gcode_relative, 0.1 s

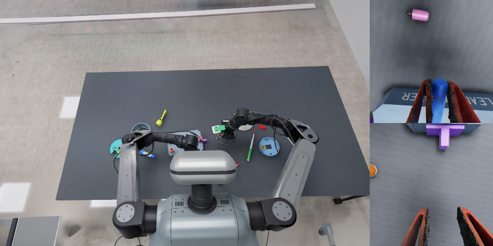R 412 -158 121, -2 26 -97, 99 10 1, 23. L 287 24 73, -10 -1 -99, -16 99 1, 14. Camera 23 44 1189, 40 1 -92, -3 -100 -2

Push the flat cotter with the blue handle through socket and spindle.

T1 G91 G1 X0.0 Y0.0 Z0.0 A0.0 B0.0 C0.0 S23.6
T2 G91 G1 X0.5 Y0.0 Z-1.0 A0.0 B0.0 C0.0 S0.0
